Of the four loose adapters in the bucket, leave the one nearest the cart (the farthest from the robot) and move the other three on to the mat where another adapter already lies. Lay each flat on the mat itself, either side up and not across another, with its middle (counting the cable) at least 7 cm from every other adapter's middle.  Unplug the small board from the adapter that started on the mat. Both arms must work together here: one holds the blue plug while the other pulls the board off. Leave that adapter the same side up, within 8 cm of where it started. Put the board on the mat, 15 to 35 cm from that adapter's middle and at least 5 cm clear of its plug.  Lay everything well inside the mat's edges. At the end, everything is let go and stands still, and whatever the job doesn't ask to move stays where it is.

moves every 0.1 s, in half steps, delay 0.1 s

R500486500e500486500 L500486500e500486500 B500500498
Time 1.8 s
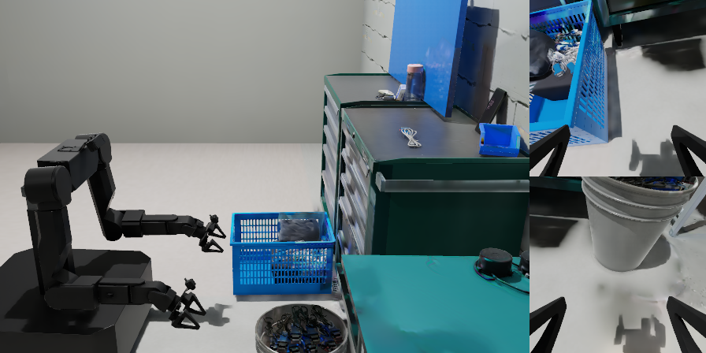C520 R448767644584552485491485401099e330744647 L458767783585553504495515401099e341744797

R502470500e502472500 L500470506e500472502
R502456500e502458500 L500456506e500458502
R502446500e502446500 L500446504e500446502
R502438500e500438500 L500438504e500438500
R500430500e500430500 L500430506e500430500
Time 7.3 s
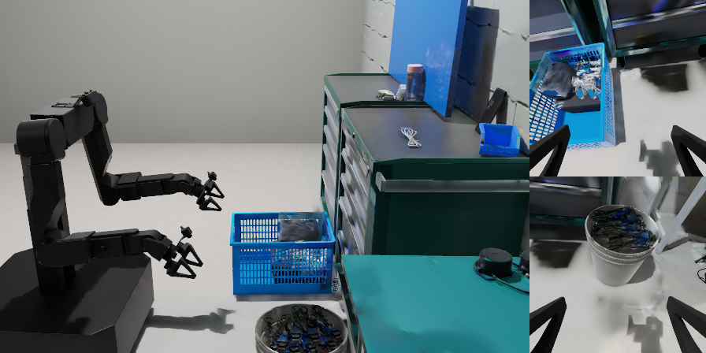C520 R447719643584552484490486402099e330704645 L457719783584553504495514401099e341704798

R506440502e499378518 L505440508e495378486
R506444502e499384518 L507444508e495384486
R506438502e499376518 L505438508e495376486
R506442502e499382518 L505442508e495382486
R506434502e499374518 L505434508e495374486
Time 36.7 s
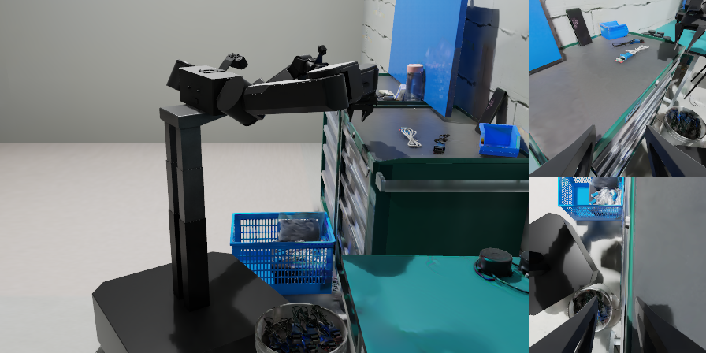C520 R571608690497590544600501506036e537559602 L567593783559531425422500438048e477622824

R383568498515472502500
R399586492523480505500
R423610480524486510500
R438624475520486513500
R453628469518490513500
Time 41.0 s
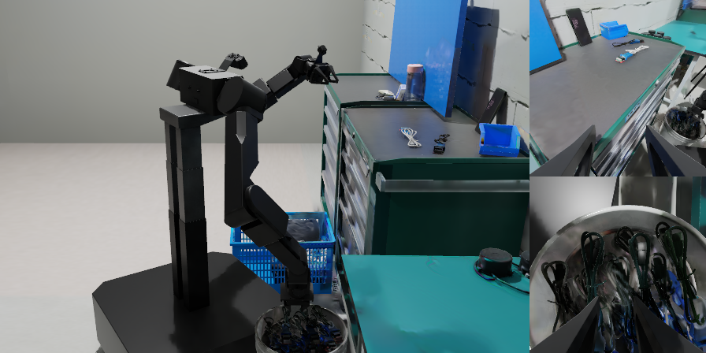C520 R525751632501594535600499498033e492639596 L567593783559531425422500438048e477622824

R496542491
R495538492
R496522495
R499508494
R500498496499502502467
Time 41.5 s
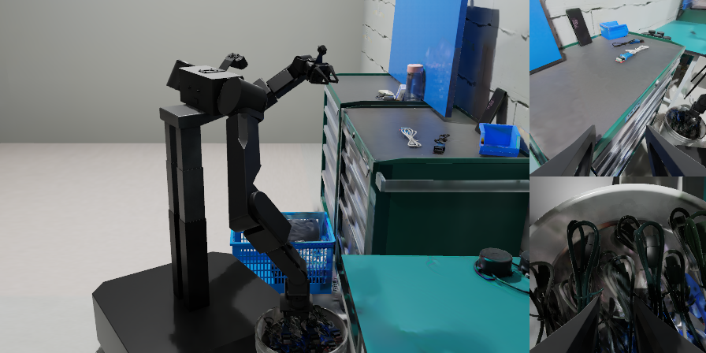C520 R525759632501594535600500497033e495645601 L567593783559531425422500438048e477622824

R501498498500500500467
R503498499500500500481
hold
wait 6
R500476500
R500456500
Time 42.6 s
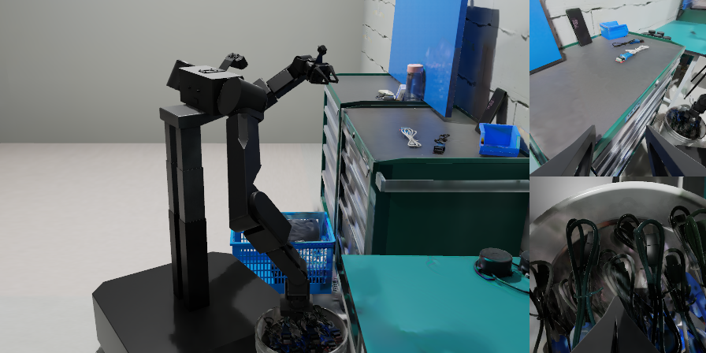C520 R525759631501594534600501497000e494644600 L567593783559531425422500438048e477622824

R485424505502498497525
R468410499502498497525
R460420508504498498536
R470438514504498498519
R492462514505498496510
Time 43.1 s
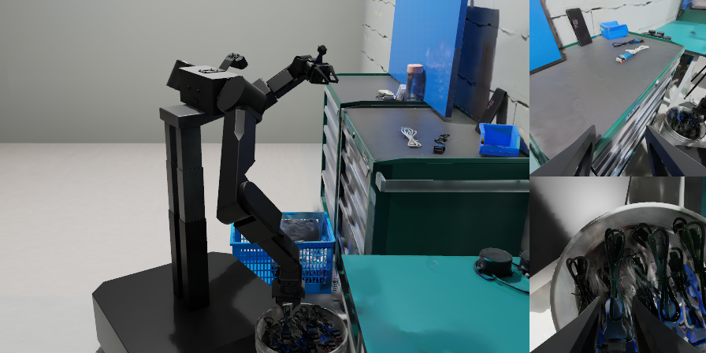C520 R518745631500594534600501496034e488634592 L567593783559531425422500438048e477622824

R502478504
R507490497
R507490497
R507490497
R505492496
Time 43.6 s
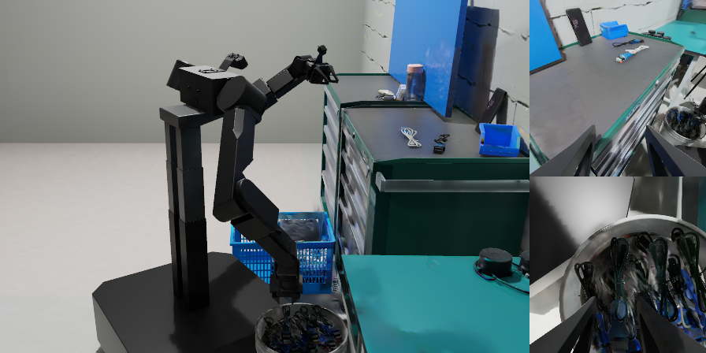C520 R517742633501594535600500497040e486632591 L567593783559531425422500438048e477622824

R502496497
hold
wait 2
R499514497
R501530494
R502550489
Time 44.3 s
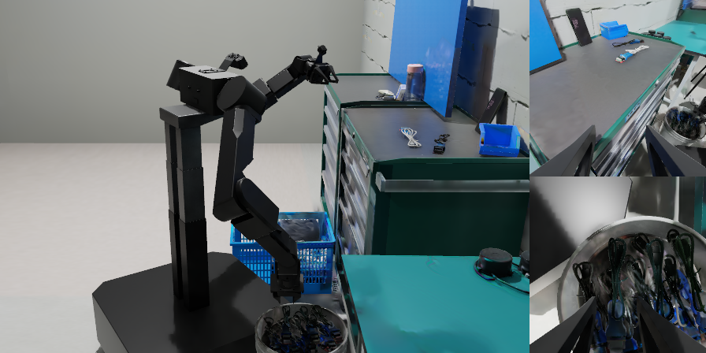C520 R518742632502593536600499498040e486632591 L567593783559531425422500438048e477622824

R500562496
R493562500
R489560498
R491554499
R494548501
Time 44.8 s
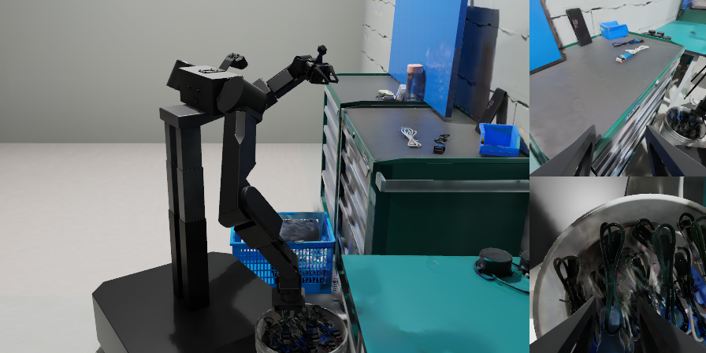C520 R519754630502593535600499498040e489639596 L567593783559531425422500438048e477622824

R493530503
R492516505
R494508506498500503460
R494508506499500502460
R496508510502500501474
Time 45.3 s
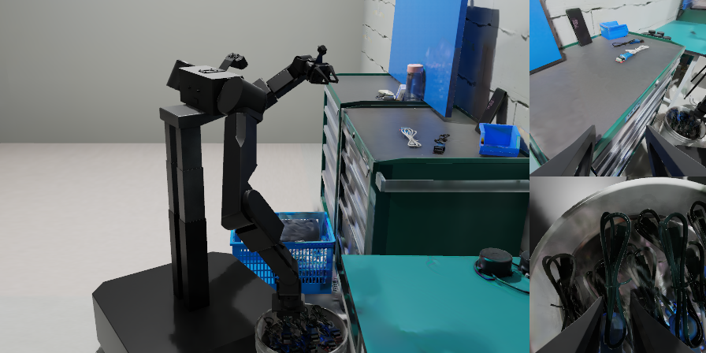C520 R519758630502594535600499497020e490643598 L567593783559531425422500438048e477622824

R496506507501500503487
R496504507499500502487
R497502508500500500487
R496502510
R495502509
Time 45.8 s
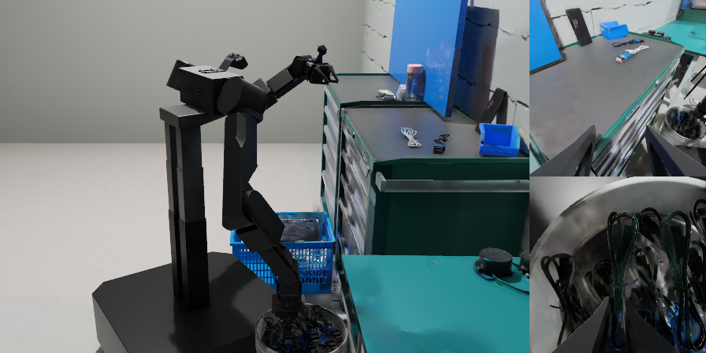C520 R519759630501594534600500497013e490642597 L567593783559531425422500438048e477622824

R495502509
R496502507
R496502507
R496502507
R496500507
R496502507
R495478509
R496456507
R503412511
R512382500
R533364523509488496490
R539362555521480497490
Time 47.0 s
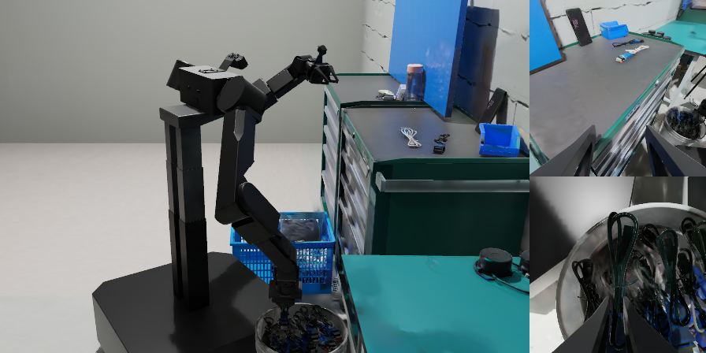C520 R517741633498593536600504497013e489632591 L567593783559531425422500438048e477622824

R542368568521478497490
R539374571520478498490
R534376575522478499490
R535376573520478498490
R535378569518478497490
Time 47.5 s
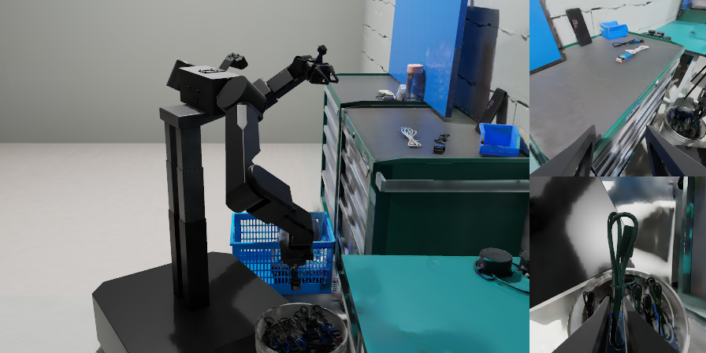C520 R523716650490585551599505511013e495620586 L567593783559531425422500438048e477622824

R534378570520478498490
R532378569520476498490
R537376570520476498490
R544372570522476495490
R544372565522476495490
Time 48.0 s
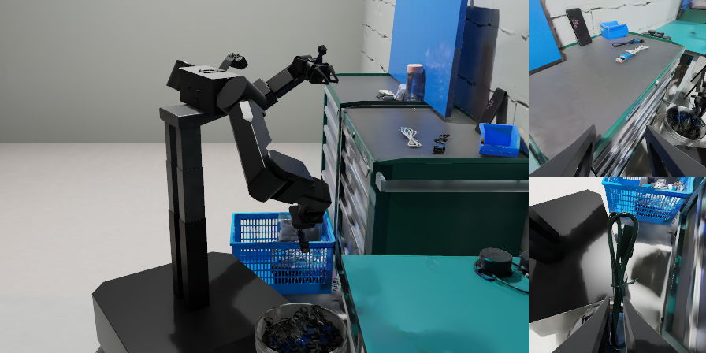C520 R529689666477574563596506528013e508609585 L567593783559531425422500438048e477622824

R540372560515482495490
R542374557507486493490
R539372550495490490490
R539372547485496486490
R533370542481496486490
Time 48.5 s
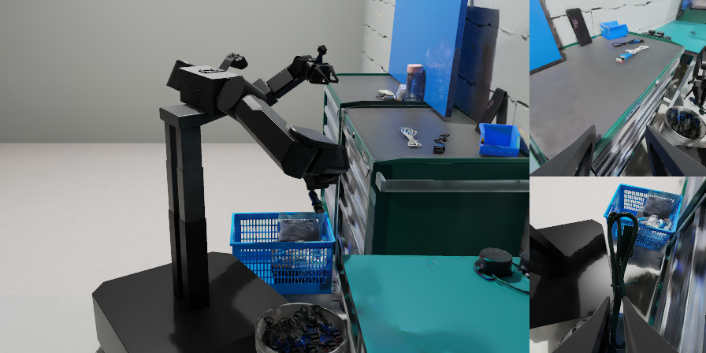C520 R539659680474571566594503535013e523592589 L567593783559531425422500438048e477622824

R522374537481496488490
R530372535484498488490
R534370533482498487490
R549372528482500484490
R558374524480500483490
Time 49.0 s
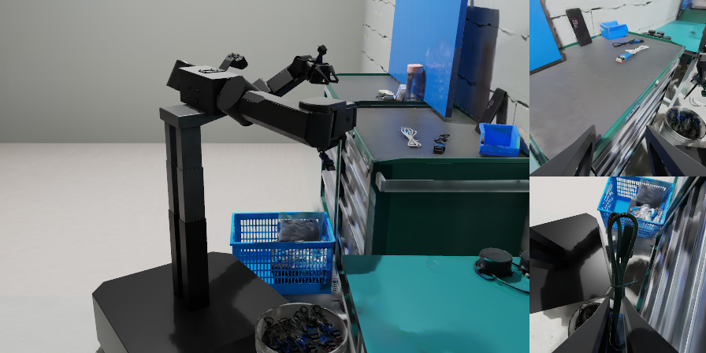C520 R547629688478582553595505532013e531574594 L567593783559531425422500438048e477622824

R586394509481508486490
R613408497482516487490
R632438480487522490490
R639458473489522491490
R642480463490524496490
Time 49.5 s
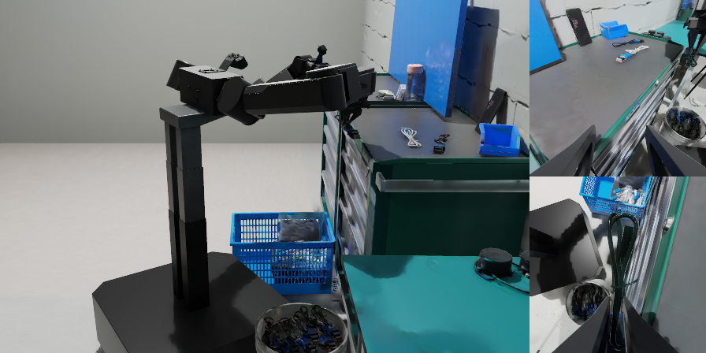C520 R572608686491591541598500521013e538555604 L567593783559531425422500438048e477622824

R639494461489524498490
R627508461489524498490
R614512464489522498490
R581526475491514499490
R556536485494508499490
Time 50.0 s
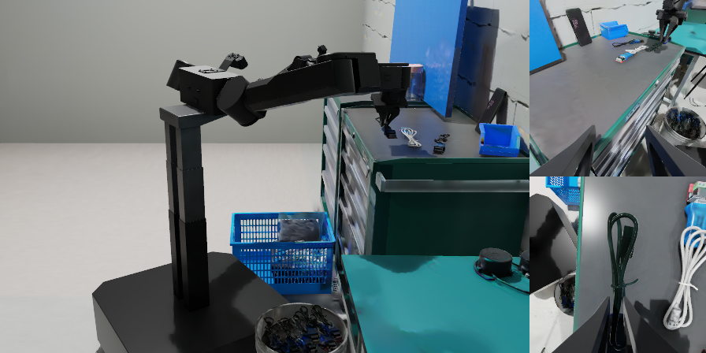C520 R597610678498593537600500506013e544550613 L567593783559531425422500438048e477622824

R527546498
R516544505
R505542510
R502542508
R499522509500498500526
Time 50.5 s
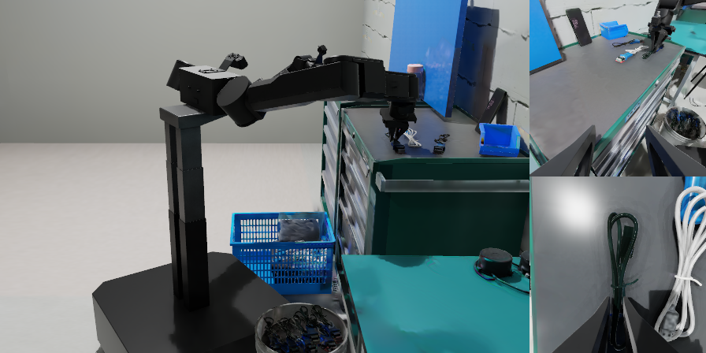C520 R603620676499594535600499504013e548552617 L567593783559531425422500438048e477622824

R495518504498498503525
R494516501498498503521
R496508502
R495506504
R495506504
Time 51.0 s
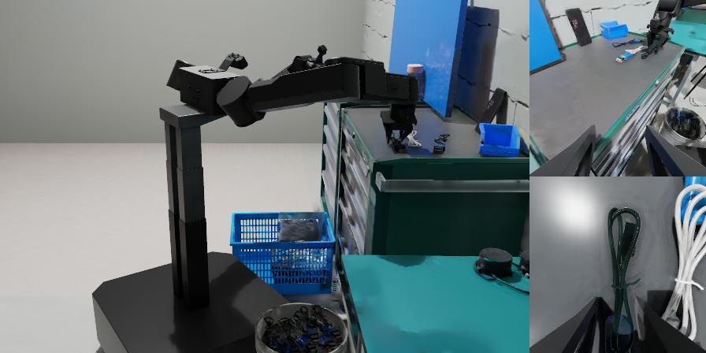C520 R603622676500594535600499503036e549553617 L567593783559531425422500438048e477622824

R498504503
R498502503
R498502503
R498502503
R499502502
R497504501
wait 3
R497478501
R496456502
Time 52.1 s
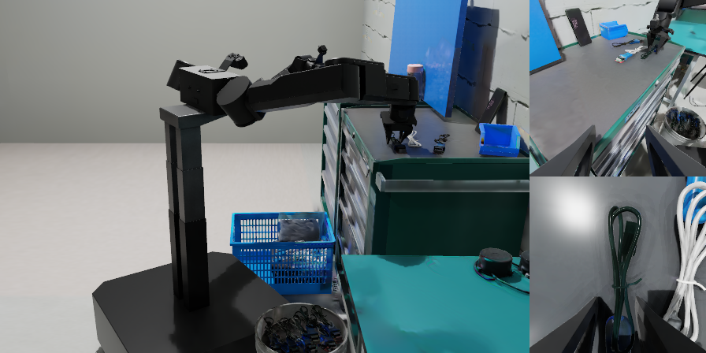C520 R603623676499594535600500504036e548553617 L567593783559531425422500438048e477622824

R476424513503496499500
R455400524505492496500
R410426539507482497500
R378468545510478499500
R354496546510474504500
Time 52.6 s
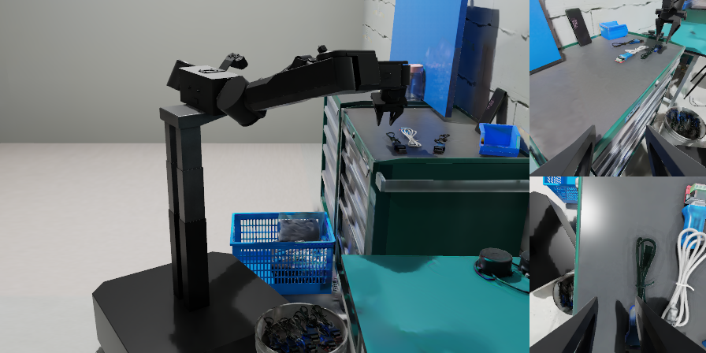C520 R592608680497593537600499509036e543549613 L567593783559531425422500438048e477622824

R351500544510474504500
R354510542511470502500
R356526536513468501500
R375562517518478504500
R388582506524484507500
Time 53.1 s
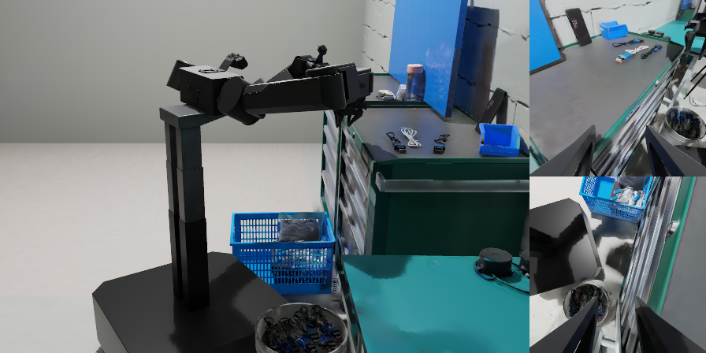C520 R561613689488589544596499528036e535558602 L567593783559531425422500438048e477622824

R412606490523490512500
R427622481519490514500
R442622476519492514500
R450622471518494513500
R457620464517496515500
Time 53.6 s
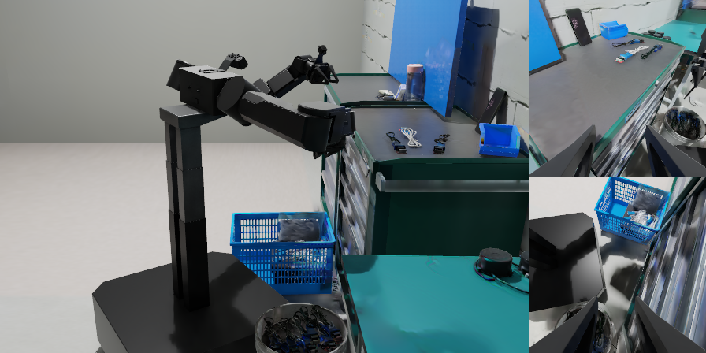C520 R545641686479578559593497537036e529580592 L567593783559531425422500438048e477622824

R463620456517496515500
R479622447512502512500
R484618446508504510500e431620479
R495610443497510501500e427606481
R504610444487518494500
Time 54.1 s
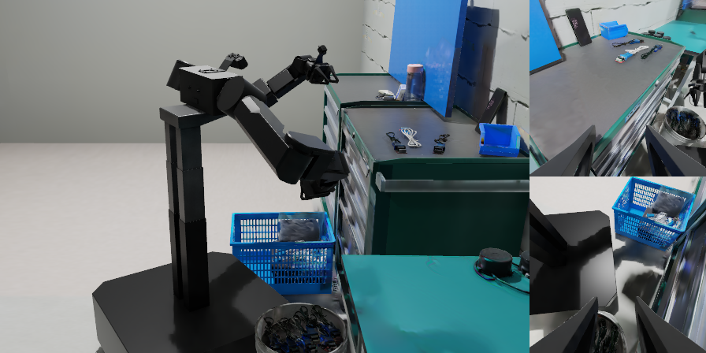C520 R535671673470571564591500542036e519599587 L567593783559531425422500438048e477622824

R498606431478514494500
R496606427479514496500
R493608420480514497500
R494608414479512496500
R495608412478512498500
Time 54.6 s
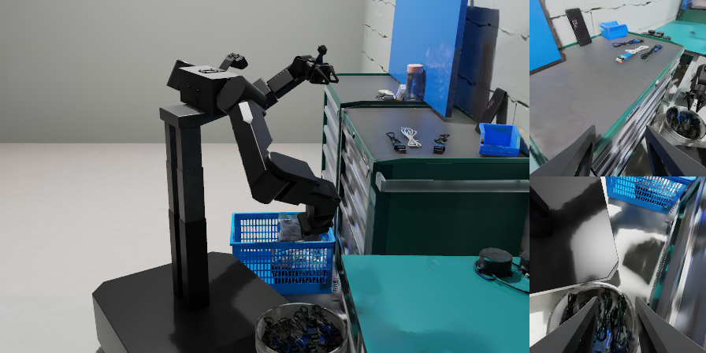C520 R535698655482583553594499533036e507612586 L567593783559531425422500438048e477622824

R494608414478512498500
R496610415477514495500
R502610421478514494500
R506610438484512495500
R506610452489510498500
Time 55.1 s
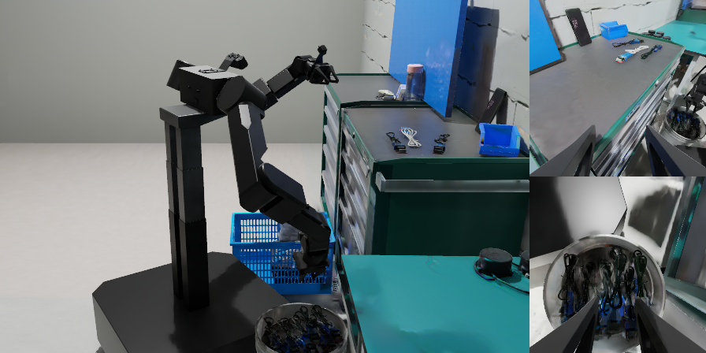C520 R533725634491593537597500526036e502621587 L567593783559531425422500438048e477622824

R507590474494506501500
R507568488
R511534497
R511512502
R510500506
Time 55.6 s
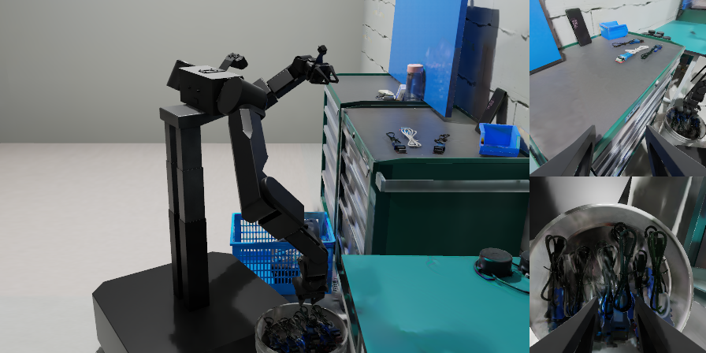C520 R533741628491594533597501523036e503631593 L567593783559531425422500438048e477622824

R512500507
R510500506
R510500506
R504500505
hold
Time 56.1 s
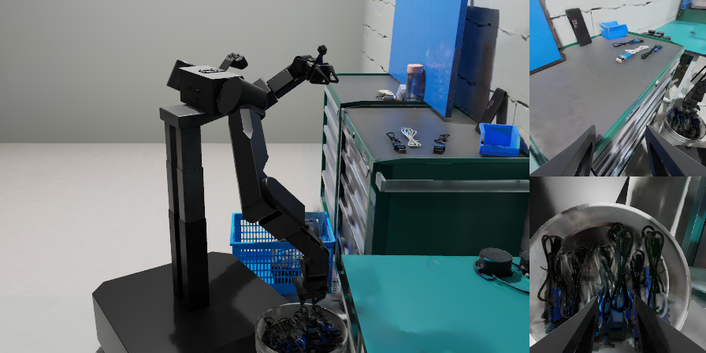C520 R534741629492594534597500523036e503632593 L567593783559531425422500438048e477622824

hold
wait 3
R503514502
R504530505
R503546507
R498552503
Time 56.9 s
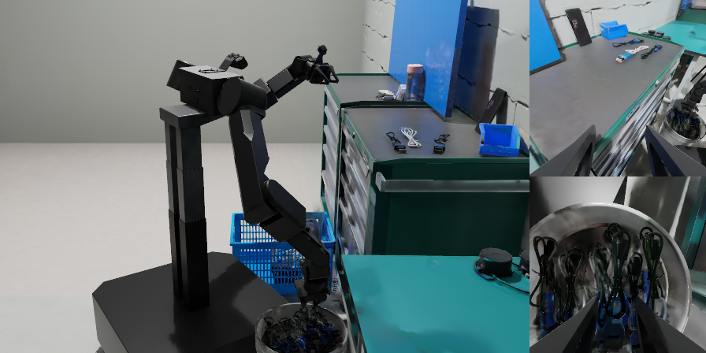C520 R535745630492594534597500523036e504635596 L567593783559531425422500438048e477622824

R497552498
R499548494
R500542493
R498538492
R497522493
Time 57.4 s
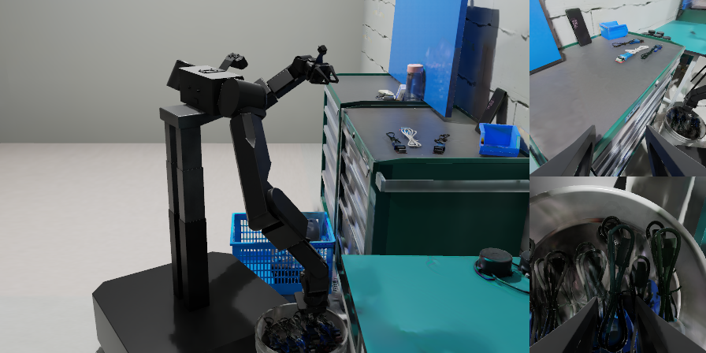C520 R535758631492593535597500523036e507644603 L567593783559531425422500438048e477622824

R497508493
R500498493498500499463
R502498497498500499463
R500498496500500500477
R501498498500500500487
